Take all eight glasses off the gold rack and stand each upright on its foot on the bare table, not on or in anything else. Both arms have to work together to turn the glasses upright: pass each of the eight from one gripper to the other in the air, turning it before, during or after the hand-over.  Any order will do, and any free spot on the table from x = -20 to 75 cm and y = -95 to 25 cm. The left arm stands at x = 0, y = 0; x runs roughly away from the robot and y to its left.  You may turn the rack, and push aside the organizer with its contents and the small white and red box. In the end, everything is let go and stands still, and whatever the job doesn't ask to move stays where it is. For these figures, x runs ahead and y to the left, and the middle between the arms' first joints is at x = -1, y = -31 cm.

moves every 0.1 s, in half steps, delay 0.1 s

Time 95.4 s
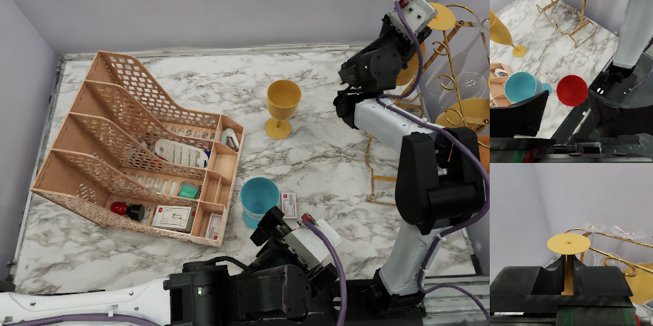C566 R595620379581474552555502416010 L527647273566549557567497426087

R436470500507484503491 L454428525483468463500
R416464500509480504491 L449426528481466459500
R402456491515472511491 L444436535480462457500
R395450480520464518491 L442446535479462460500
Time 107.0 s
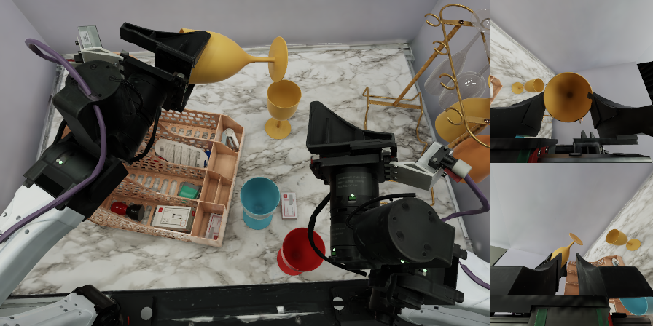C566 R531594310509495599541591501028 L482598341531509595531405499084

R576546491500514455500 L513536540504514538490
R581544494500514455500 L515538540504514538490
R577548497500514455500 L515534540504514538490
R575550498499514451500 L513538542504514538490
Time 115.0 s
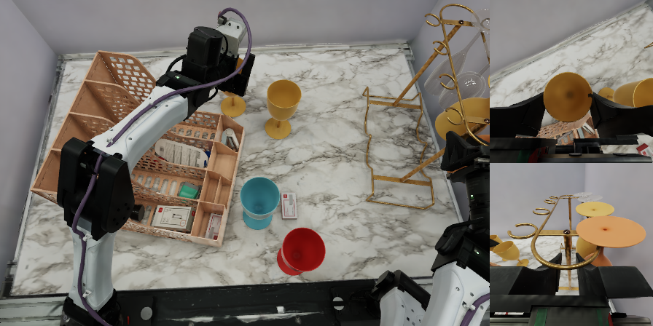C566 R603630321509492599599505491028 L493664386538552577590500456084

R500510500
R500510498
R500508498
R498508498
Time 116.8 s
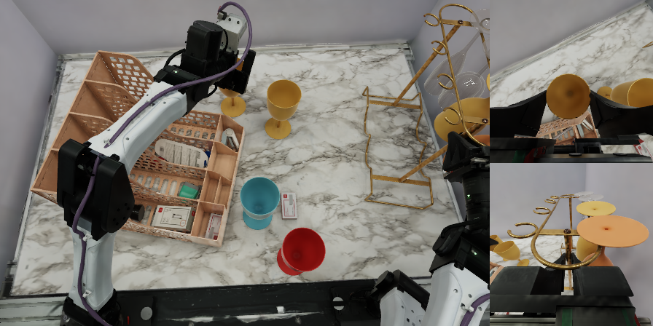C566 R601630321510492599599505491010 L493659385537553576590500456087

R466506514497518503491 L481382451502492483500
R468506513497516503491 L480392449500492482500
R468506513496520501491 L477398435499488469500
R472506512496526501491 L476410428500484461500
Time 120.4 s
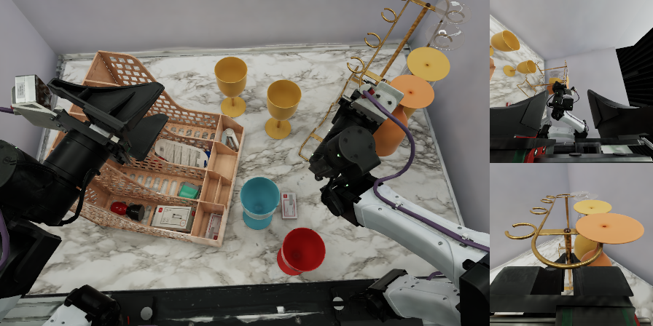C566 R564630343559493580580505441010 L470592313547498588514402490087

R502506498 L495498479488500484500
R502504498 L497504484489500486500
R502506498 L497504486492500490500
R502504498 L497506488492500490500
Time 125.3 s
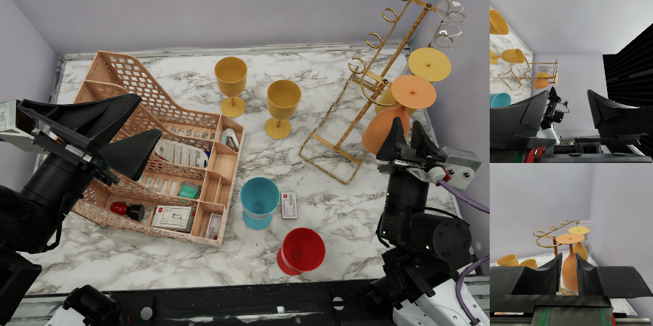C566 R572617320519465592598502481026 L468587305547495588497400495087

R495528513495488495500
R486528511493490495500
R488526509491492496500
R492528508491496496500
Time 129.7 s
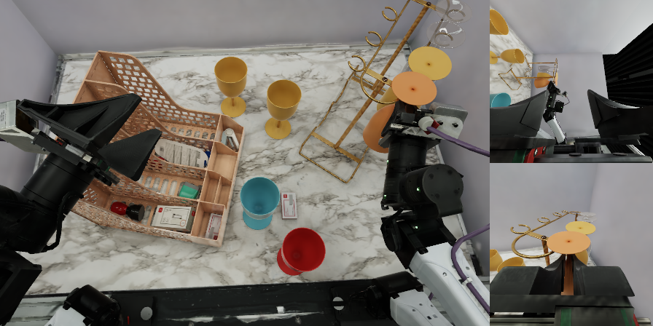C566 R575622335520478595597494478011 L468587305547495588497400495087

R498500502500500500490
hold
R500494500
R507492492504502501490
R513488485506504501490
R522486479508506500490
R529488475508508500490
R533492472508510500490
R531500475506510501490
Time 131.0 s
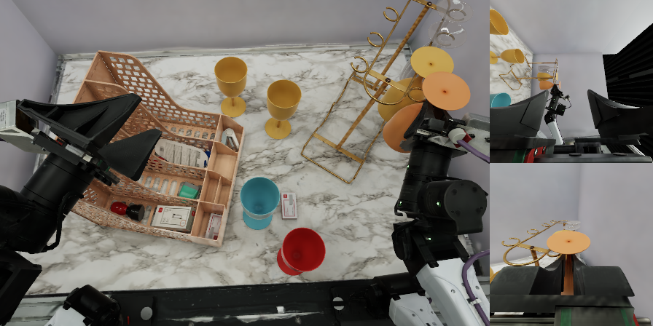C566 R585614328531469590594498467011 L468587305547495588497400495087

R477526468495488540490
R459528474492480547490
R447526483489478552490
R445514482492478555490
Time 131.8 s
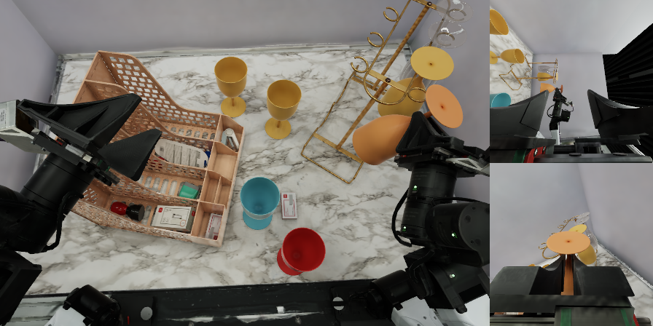C566 R574610318528479594590539482011 L468587305547495588497400495087

R447502502493494541490
R446502506494496536490
R444496508494496536490
R444490508498496535490
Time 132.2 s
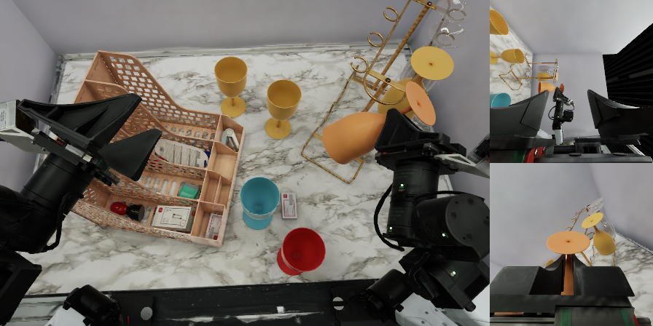C566 R563608319524486596582556487011 L468587305547495588497400495087

R427482512498490537490
R429484514499490539490
R435482510500490537490
R429478512499488539490
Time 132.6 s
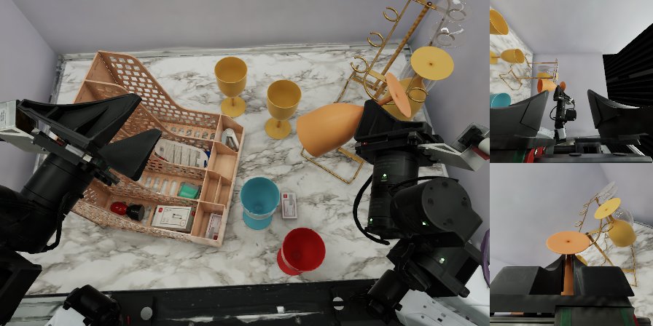C566 R552604321521490597572569491011 L468587305547495588497400495087

R425480515499488541490
R431480513498488537490
R426482517498486537490
R424484517496486538490
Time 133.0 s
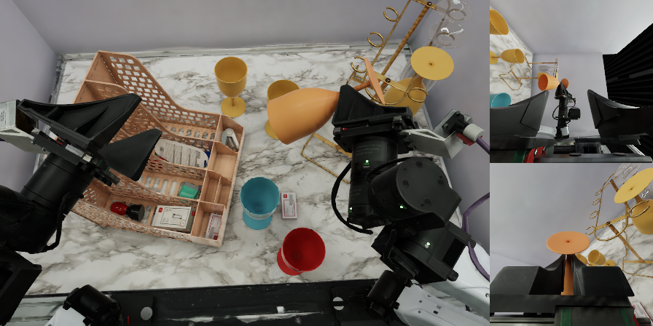C566 R542599324517493598559580495011 L468587305547495588497400495087

R430484516495486534490
R426478517496484538490
R424478517497484540490
R431484513496484536490
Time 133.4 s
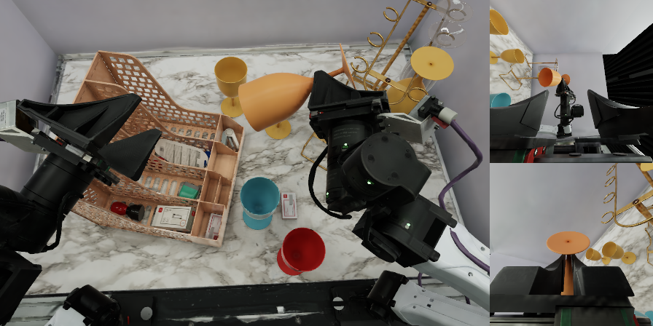C566 R531595328513497599545589497011 L468587305547495588497400495087

R423484515496482538490 L507498513
R421484515496480538490 L513498524
R429484514497480533490 L514498528
R431486511497480531490 L517498531
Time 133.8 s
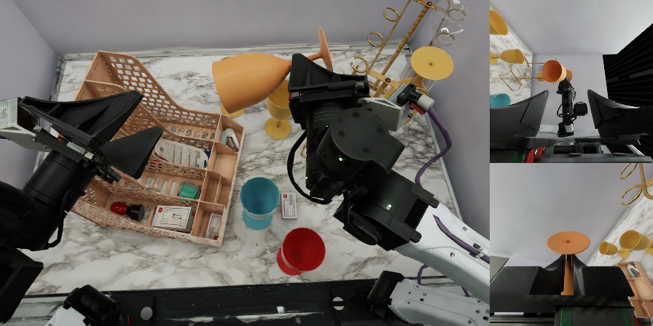C566 R522591332509499600529596499011 L468587307547495588497400496087

R441492509496480530490 L514496528
R444488506498482527490 L512488524
R448490505497482523490 L509486521
R459496501498486517490 L505488515
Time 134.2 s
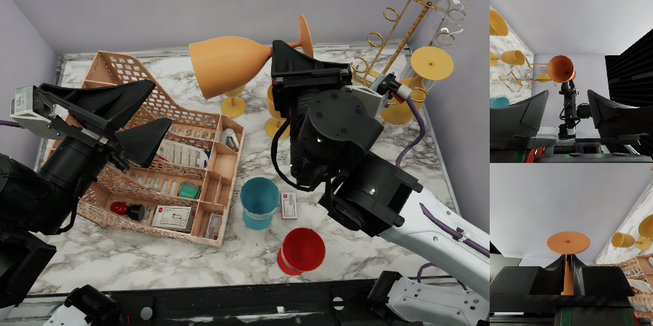C566 R515588335504499600516599500011 L471588311547496588498400497087

R463498498497486515490 L505490513
R467498497497486513490 L503490514
R467496497497486513490 L505490515
R467496497496488511490 L506490517
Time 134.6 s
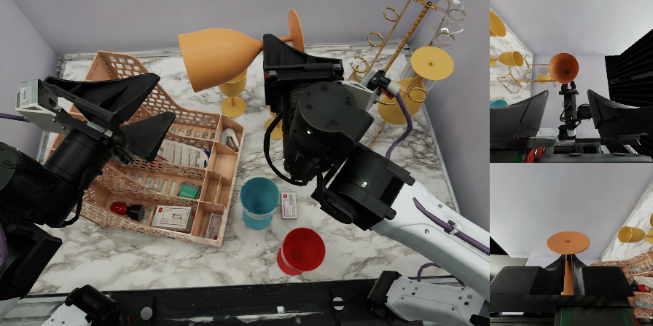C566 R512587336502500600508600500011 L472588313547496588498400497087

R467498499496488511490 L506492517
R469500499498488509490 L503490516
R472504496497488507490 L500490510
R478506493497490505490 L499490506
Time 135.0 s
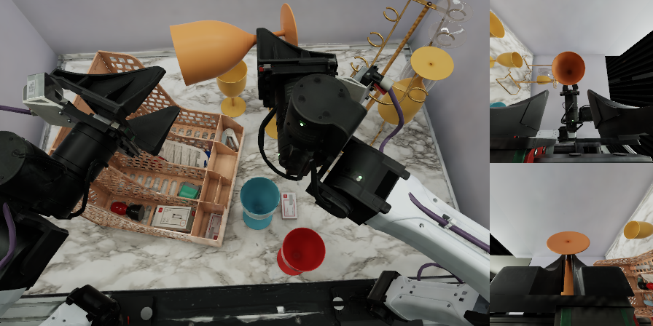C566 R509586337500500600504600500011 L474588316547496588498400497087

R482504492499492504490 L498492502
R484502491498492502490 L498494500
R484504491498492500490 L496492501
R484504491498492500490 L496492501
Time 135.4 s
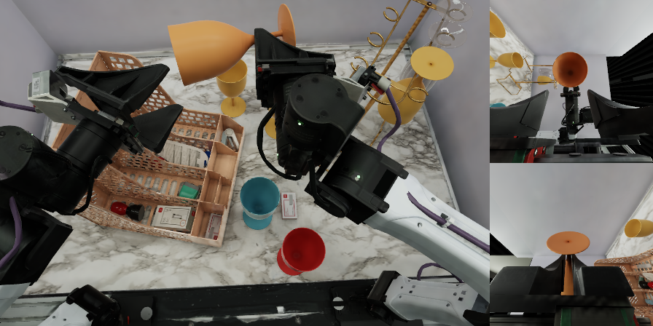C566 R509586338499500600502600500011 L474589317548497588498400498087

R486504493498492500490 L498492500
R491502496 L500494498
R496502499 L500496498
hold
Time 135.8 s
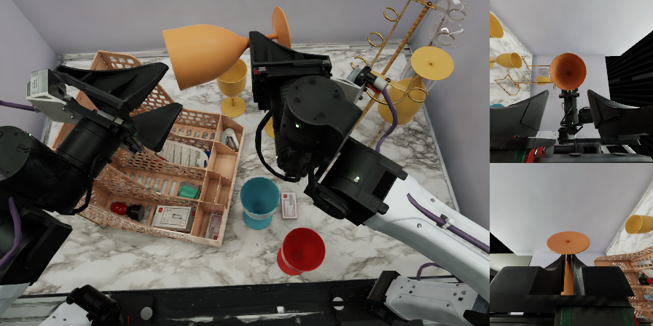C566 R507587337495501600502600499011 L474588317547496588498400497087

hold
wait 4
L509500521
L515498540496500501500
L517500541
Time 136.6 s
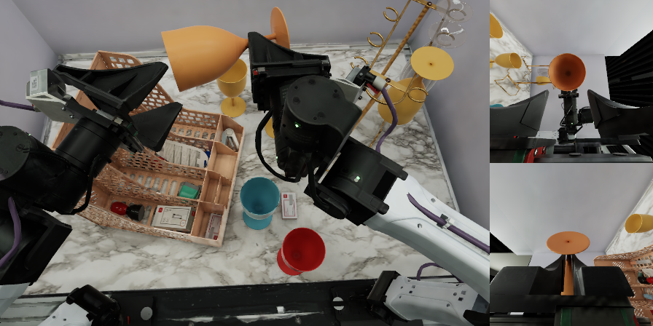C566 R507587337495501600502600499011 L474587317547495588498400496087

L518502545
L517514541493500504500
L515508538495500503500
L508496525
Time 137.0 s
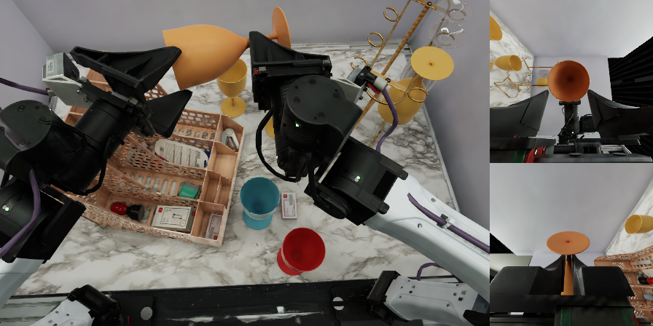C566 R507587337496501600502600499011 L478588324548498588499400499087

L505500521
L507504521496500501500
L507504523
L508504525
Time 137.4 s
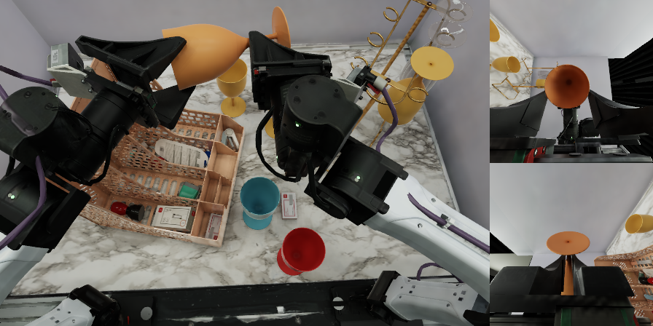C566 R507586337495501600501600499011 L479587327548499588500400499087

L507504523496498501500
L507504523
L504504518
L501506512
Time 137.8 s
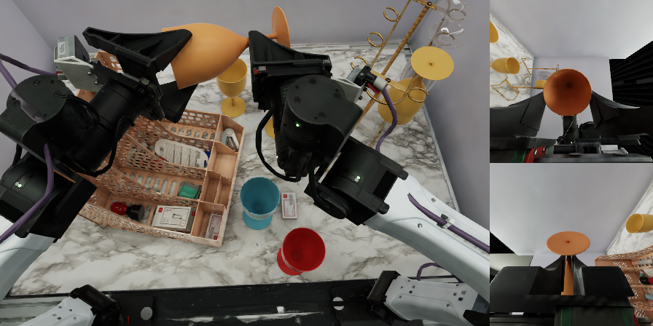C566 R507586337495501600501600499011 L481587330548500588500400500087

L498506509
L497504507
L497504507
L497504507
L497506507
L497506507
L497504505
L498502502
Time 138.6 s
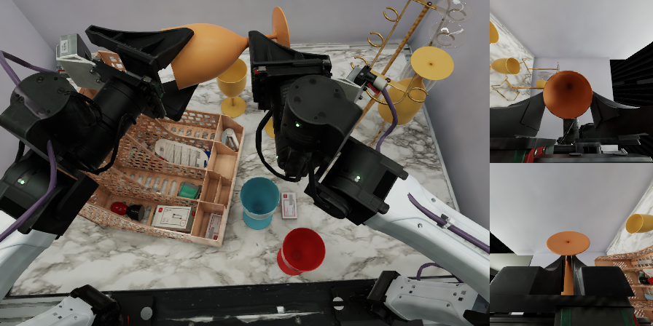C566 R507586337495501600501600499011 L481587330547500588500400500087

hold
hold
hold
L500502500498500500460
L500502500498500500460
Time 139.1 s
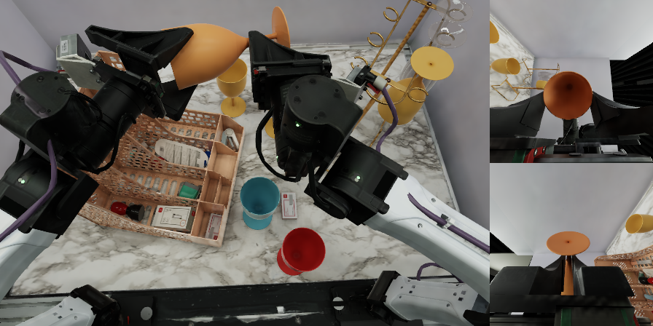C566 R507586337495501600502600499011 L481587330547501588500400501085

L500500500498500500460
L500500500498500500460
L500502500500500500460
R500502500500502500519
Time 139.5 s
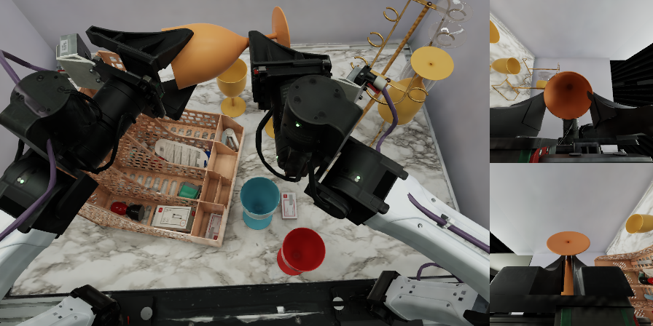C566 R507586337495501600502600499011 L481587331547501588500400501083

R500502500500502500519
R500502500500502500517
hold
hold
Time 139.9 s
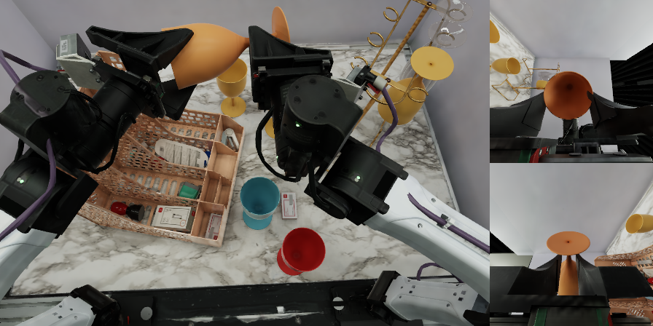C566 R507586337495501600502600499028 L481587331547501588500400501083

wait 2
R503502475
R505502448
R513504421501500496500
R529506410503502493500
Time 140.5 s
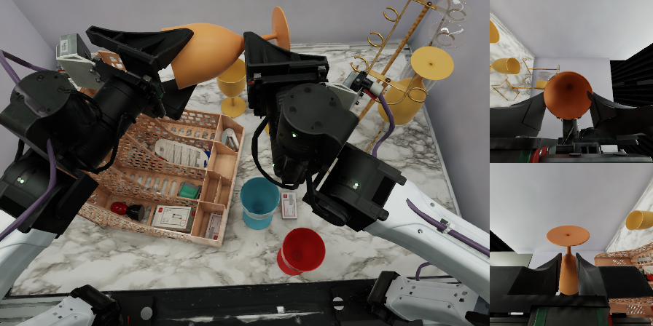C566 R505586332493501600502600499028 L481587331547501588500400501083

R541506417502506491500
R560518437507510478500 L508510500500500510490
R572534457510510463500 L515520501500500520490
R561538480508510463500 L515518501500500518490
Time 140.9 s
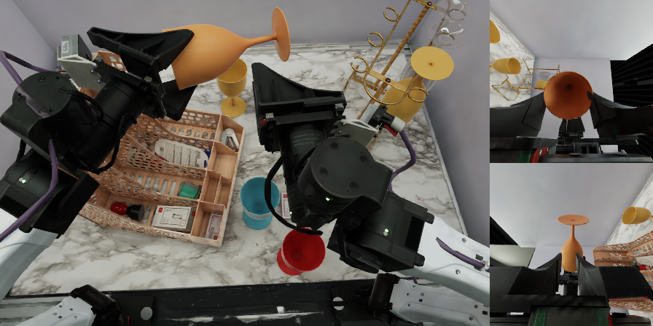C566 R509586318491498600505600502028 L481588331547501588501400501083

R566534485512508461500 L521534503499500531490
R568530485513506458500 L533542499499500541490
R553538490510506461500 L530534495500502537490
R562534492509504459500 L530534495501502541490
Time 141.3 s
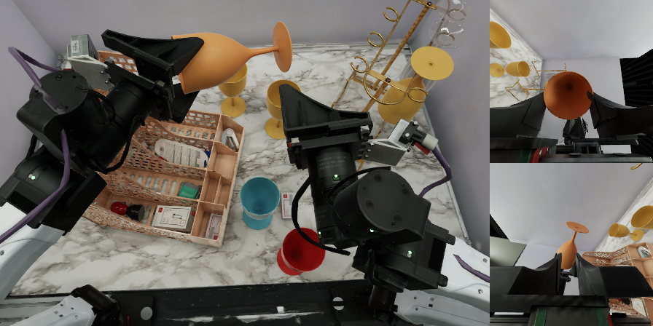C566 R519591314494494600522597507028 L484593332546507588513401501083

R567532499511504459500 L524534499501500543490
R560544503509502459500 L522526499502500538490
R564544500509500457500 L528530496501504541490
R560542501509498457500 L526536496501504543490
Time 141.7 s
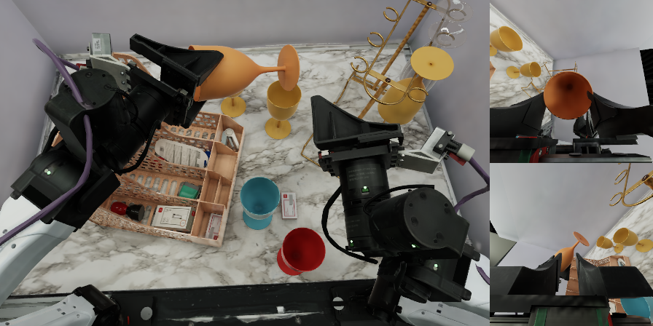C566 R533593313498488599538592512028 L488600332545516588531405501083

R554546504508496455500 L524532497501504541490
R555556508506496454500 L526534496501504541490
R553558509506492452500 L526534496501504543490
R554564511503492450500 L524532497501506543490
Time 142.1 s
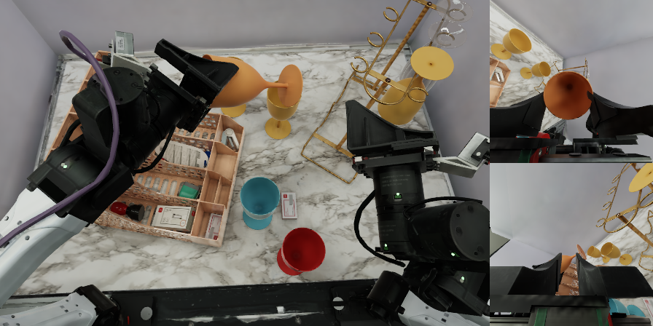C566 R545596313500483599551585514028 L492605332544522587544410500083

R554566511503490450500 L525534494501506543490
R548566512501486451500 L523534495499508543490
R541566511499484451500 L523534495499508543490
R539566512500482453500 L523536495499510543490
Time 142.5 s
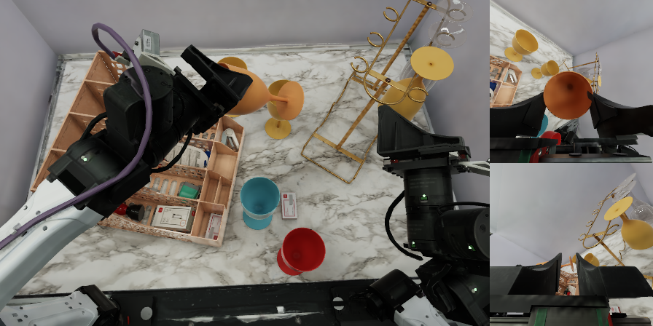C566 R559601315503478598567573514028 L496611332543530585559420499083

R535564511500478453500 L523538495500510545490
R529560510501478457500 L521538493499510543490
R531550511505476458500 L523538493499512543490
R529538510511474457500 L525538492500512545490
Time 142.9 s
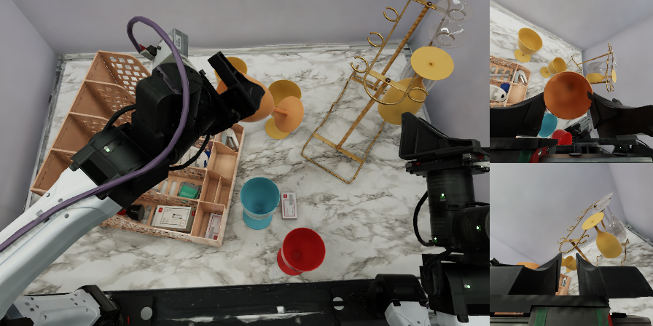C566 R573611318502480598582556510028 L500617332541539583574433496083

R527530510514476460500 L521534493499512541490
R534530515513480458500 L525538492499514543490
R535528517516480453500 L523542491498516546490
R527518512515482458500 L519534492499514541490
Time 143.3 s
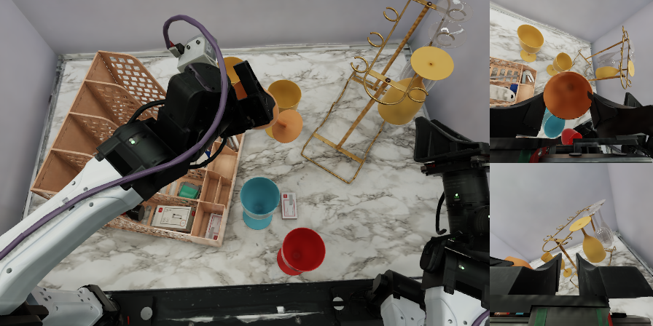C566 R582617321494477597590541515028 L505624333538546580584446491083

R536514515518488453500 L523540491497516544490
R536506516521490448500 L525546490496520548490
R532494526526494441500 L529550492496522554490
R532490532525500439500 L532558489496526556490
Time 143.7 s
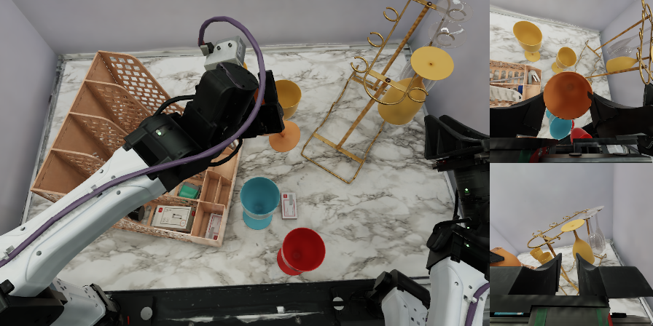C566 R589620325488474596595526519028 L509629333536553577590459485083

R506476538526500441500 L530562487495528559490
R491460543526502441500 L525564484495530559490
R477462552519494457500 L524568488494530555490
R479474560510490473500 L522576489493530553490
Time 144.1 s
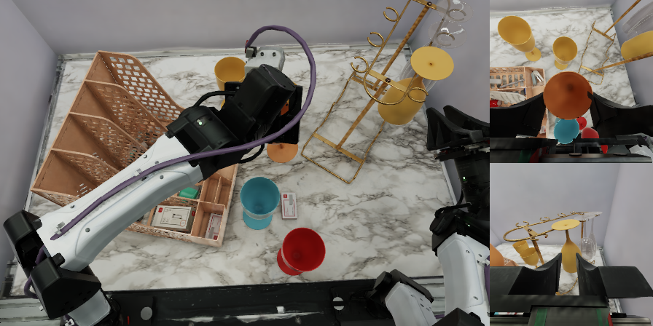C566 R591623332480473594598502522028 L516638333533562571594480474083

R495488544504496489500 L512580489493524543490
R503492524 L506576488495518532490
R507482505505504497500 L500562490497512523490
R509478502507506496500 L500548490500510516490
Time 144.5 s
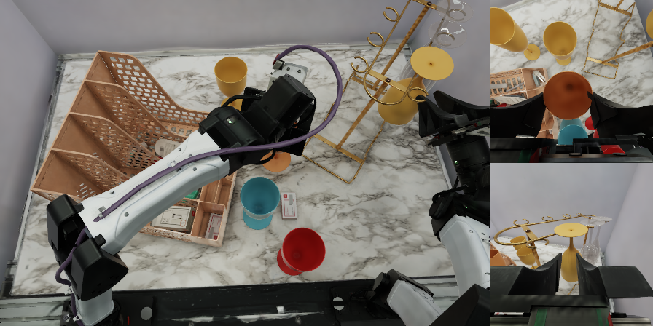C566 R589623338473474593596495527028 L518650334529570566594495465083

R507478503508504498500 L505542493501508512490
R506478501506504499500 L507540494500506508490
R506480501506504499500 L505536493500504508490
R504486501 L505534493499504506490
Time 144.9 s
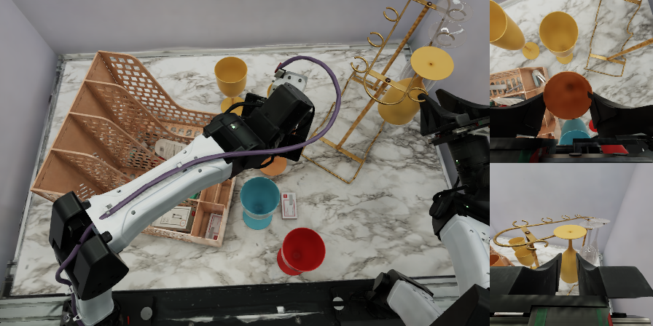C566 R589622339474473593597494525028 L518655334528570565593497463083

R502494500 L505532493499504506490
L505532493500504508490
L505528493499504506490
L503526493500504508490
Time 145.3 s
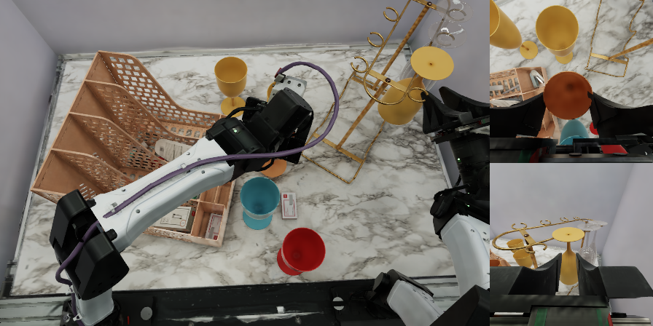C566 R590621339475472593597494524028 L519658334528570565593497463083

L502524491498504509490
L500520492498504509490
L500516490498504509490
L500514490498504509490
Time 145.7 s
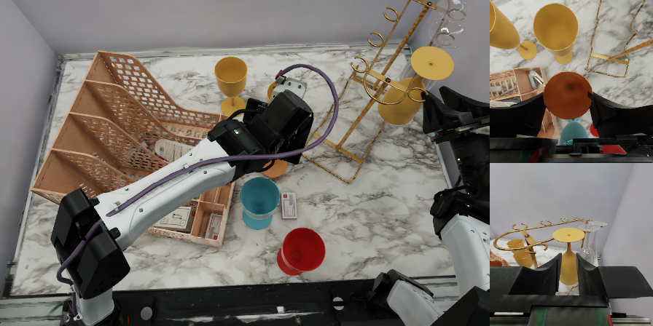C566 R590620339475471593597493524028 L519659334528570565593497463083

L500514490498504509490
L500514490498504509490
L500512490497502507490
L498510490497502507490
L496504493
